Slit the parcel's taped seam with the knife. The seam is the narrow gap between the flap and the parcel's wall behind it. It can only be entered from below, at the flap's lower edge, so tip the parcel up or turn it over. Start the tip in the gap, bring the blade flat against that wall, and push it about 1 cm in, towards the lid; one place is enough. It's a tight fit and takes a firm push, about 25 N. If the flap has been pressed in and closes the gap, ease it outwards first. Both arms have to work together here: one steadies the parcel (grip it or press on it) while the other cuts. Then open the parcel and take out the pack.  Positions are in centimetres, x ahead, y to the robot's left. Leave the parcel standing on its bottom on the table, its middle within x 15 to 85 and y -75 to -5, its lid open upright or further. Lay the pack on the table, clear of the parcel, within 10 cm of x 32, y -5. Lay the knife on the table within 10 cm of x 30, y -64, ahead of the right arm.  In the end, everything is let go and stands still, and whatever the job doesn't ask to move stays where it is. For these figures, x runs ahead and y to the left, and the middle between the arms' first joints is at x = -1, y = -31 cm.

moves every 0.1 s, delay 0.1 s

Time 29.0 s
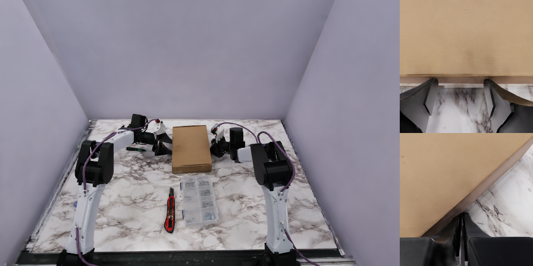C546 R513702420429542556561499579000 L468694415595530507508500400061

R494503494 L524473492499503499500
R494503494498498500500 L526466492
R494503494497498500500 L529459493500503500500
R494503493497498500500 L532454493500503500500
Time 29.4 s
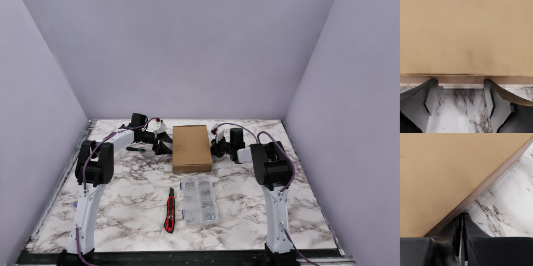C546 R513702420429541557562499579000 L468692415595531507508497400061

R494503493497498500500 L533450493501502501500
R494503493497498500500 L533449493
R494503493497498500500 L534451492502502502500
R494503493497498500500 L536448492502502502500
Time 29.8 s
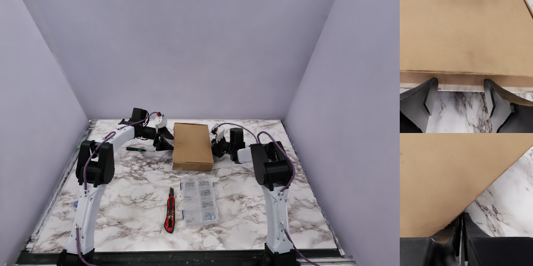C546 R513702420429541557562498578000 L469686416594532507510494401061

R494503493497498500500 L541446491502503501500
R494503493497497500500 L544450489501503500500
R494503493497497500500 L547457487500504498500
R494503493497497500500 L549464485499504497500
